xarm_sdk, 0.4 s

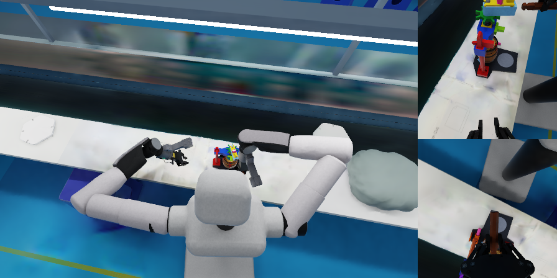R 268 -101 231, -12 -3 -99, -29 96 0, 15. L 355 198 173, 13 -49 -86, -97 -23 -1, 23. Camera -113 34 1297, 47 3 -88, 2 -100 -2
right.set_servo_cartesian([268.5, -101.4, 231.5, 179.9, -7.4, -163.2])
right.set_gripper_position(183)
left.set_servo_cartesian([354.8, 198.3, 172.6, -179.1, -30.6, -77.4])
left.set_gripper_position(275)

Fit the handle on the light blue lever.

right.set_servo_cartesian([278.9, -92.0, 232.6, 180.5, -6.5, -162.2])
right.set_gripper_position(0)
left.set_servo_cartesian([354.1, 212.7, 163.9, -179.5, -30.1, -76.7])
left.set_gripper_position(280)
